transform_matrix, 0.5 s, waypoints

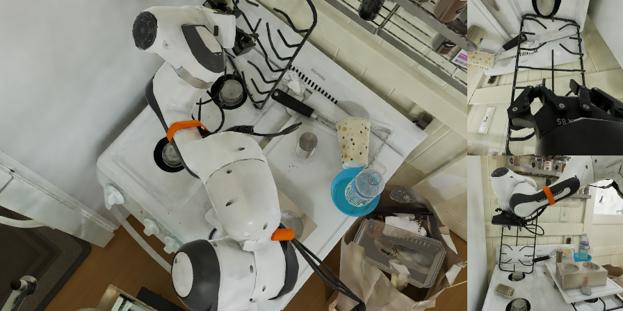R 761 252 285, 60 -31 -74, 49 87 4, 63. Camera 210 -6 1512, 21 11 -97, 47 -89 0
matrix: -0.629 0.493 0.601 0.761 0.387 0.869 -0.308 0.252 -0.674 0.038 -0.738 0.285; gripper: 0.063

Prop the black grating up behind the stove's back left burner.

matrix: -0.627 0.508 0.591 0.723 0.395 0.861 -0.322 0.262 -0.672 0.031 -0.740 0.323; gripper: 0.085
